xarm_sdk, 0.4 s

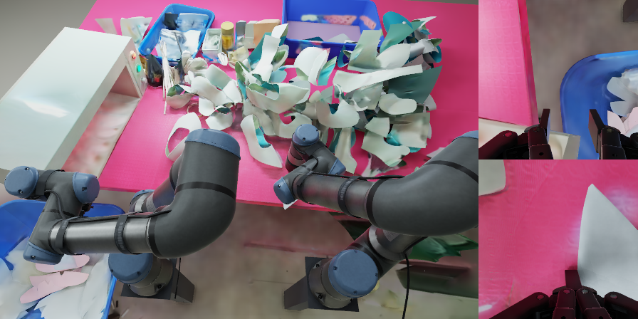R 375 -181 13, -1 0 -100, -100 2 1, 0. L 202 528 115, 25 -3 -97, -96 10 -25, 40. Camera -140 3 1012, 51 2 -86, 6 -100 1
right.set_servo_cartesian([375.0, -181.1, 13.3, 179.6, -0.3, -91.2])
right.set_gripper_position(0)
left.set_servo_cartesian([202.3, 528.1, 114.8, -165.7, -0.3, -96.2])
left.set_gripper_position(384)

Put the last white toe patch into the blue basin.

right.set_servo_cartesian([356.9, -177.2, 13.2, 179.5, -0.1, -85.1])
left.set_servo_cartesian([310.4, 448.2, 134.0, -158.9, -1.3, -105.1])
left.set_gripper_position(387)
